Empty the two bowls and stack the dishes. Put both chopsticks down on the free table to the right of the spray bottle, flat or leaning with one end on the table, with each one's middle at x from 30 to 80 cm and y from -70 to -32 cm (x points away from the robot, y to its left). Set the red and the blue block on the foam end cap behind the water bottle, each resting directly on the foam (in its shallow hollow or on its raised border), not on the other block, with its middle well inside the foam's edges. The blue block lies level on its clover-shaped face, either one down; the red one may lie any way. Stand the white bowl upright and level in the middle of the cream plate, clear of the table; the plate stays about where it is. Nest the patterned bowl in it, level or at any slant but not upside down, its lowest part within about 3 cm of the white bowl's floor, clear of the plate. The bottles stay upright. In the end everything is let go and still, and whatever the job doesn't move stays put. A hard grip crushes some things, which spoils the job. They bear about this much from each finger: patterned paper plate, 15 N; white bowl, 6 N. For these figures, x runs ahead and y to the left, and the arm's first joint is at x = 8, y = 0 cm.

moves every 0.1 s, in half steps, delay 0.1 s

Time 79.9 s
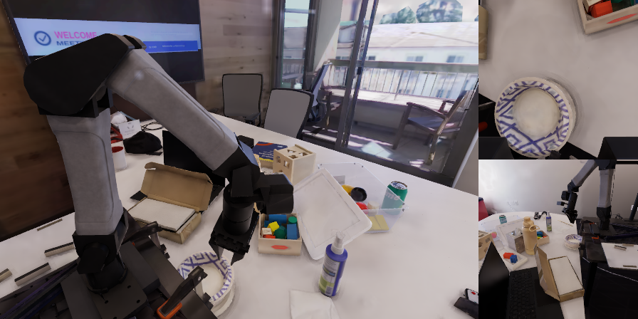C526 R490608339493593535591521465026

hold
hold
hold
hold
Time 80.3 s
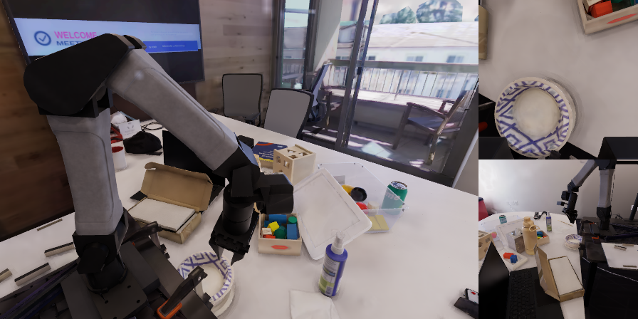C526 R490608339493593536591521465026

hold
hold
hold
hold
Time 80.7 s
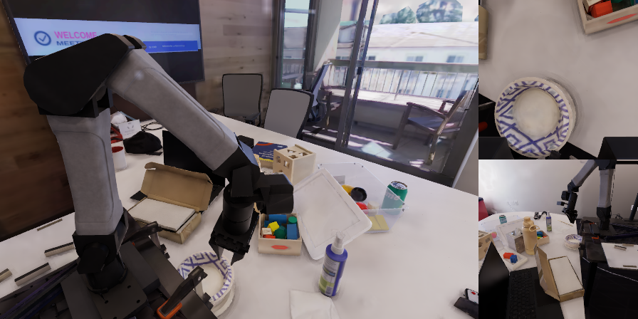C526 R490608339493593536591521465026

done
